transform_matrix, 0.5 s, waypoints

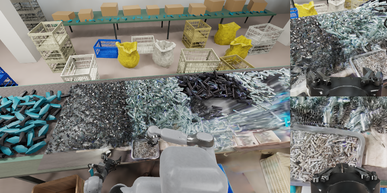R 435 42 39, 0 1 -100, 22 -97 0, 2. L 309 328 192, 80 -21 -56, -26 -96 -2, 88. Camera -48 77 1264, 67 3 -74, 4 -100 -1
right matrix: 0.974 0.225 0.002 0.435 0.225 -0.974 0.005 0.042 0.003 -0.005 -1.000 0.039; gripper: 0.002
left matrix: 0.537 -0.264 0.801 0.309 -0.162 -0.964 -0.209 0.328 0.828 -0.018 -0.561 0.192; gripper: 0.088

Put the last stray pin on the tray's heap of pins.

right matrix: 0.963 0.270 0.001 0.431 0.270 -0.963 0.005 0.052 0.002 -0.004 -1.000 0.022; gripper: 0.015
